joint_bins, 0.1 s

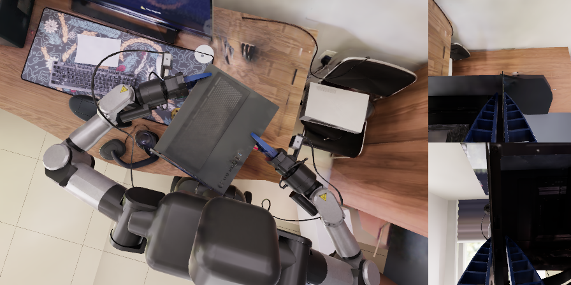R joints 10 -66 3 -142 41 -20 99, 306 -57 366, 47 88 0, -1 0 -100, 19. L joints -22 78 -23 -108 -4 -28 -76, 461 141 375, 54 -84 1, 0 1 100, 9. Camera 215 54 1076, 6 1 -100, 26 -96 0

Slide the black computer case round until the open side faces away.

125 125 129 127 128 131 131 0 127 128 128 130 128 126 127 0
